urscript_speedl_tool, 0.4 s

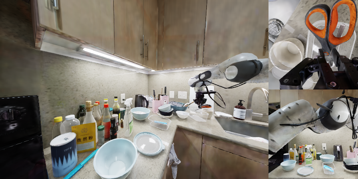R 718 249 798, 7 99 -7, -100 7 -1, 24. Camera 391, 0 7 100, 100 0 0

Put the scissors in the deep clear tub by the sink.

speedl(in_tool([-0.017, 0.006, 0.095, 0.01, -0.01, -0.01]), a=5)
rq_move(255)
